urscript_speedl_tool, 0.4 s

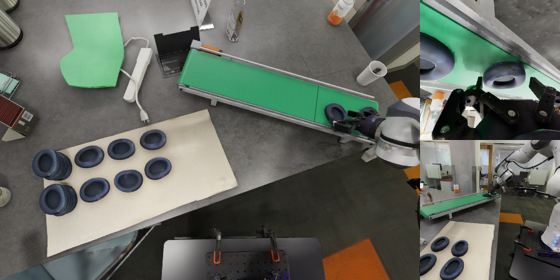R 567 714 351, -27 74 61, -92 -1 -39, 88. Camera 818, 9 94 32, 100 -9 0

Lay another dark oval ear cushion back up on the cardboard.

speedl(in_tool([-0.013, 0.000, 0.026, 0.01, 0.00, 0.00]), a=5)
rq_move(0)
